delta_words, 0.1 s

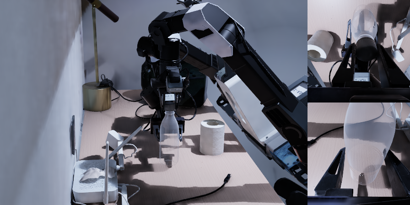R 46 540 1315, 6 20 -98, -100 0 -6, 57. L 47 432 1304, 1 100 0, -99 1 -11, 30. Camera 632, 0 31 95, 100 0 0

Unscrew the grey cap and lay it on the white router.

R right 0 close 40 L right 0 tipaway 0 close 30
